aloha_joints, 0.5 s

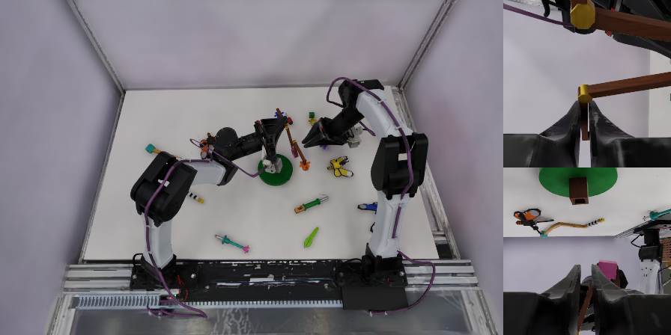R joints 6 122 108 -82 -35 84, 375 -140 155, -15 57 -81, -98 -19 4, 12. L joints -34 114 58 67 39 74, 401 -60 233, 28 -95 15, -12 -19 -97, 7. Camera -150 17 968, 48 2 -88, -1 -100 -3
[-0.600, 1.982, 1.006, 1.172, 0.677, 1.294, 0.08, 0.100, 2.136, 1.889, -1.424, -0.608, 1.468, 0.14]

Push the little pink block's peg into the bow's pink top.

[-0.597, 1.756, 0.815, 0.847, 0.489, 0.973, 0.00, 0.099, 2.134, 1.917, -1.435, -0.631, 1.447, 0.14]
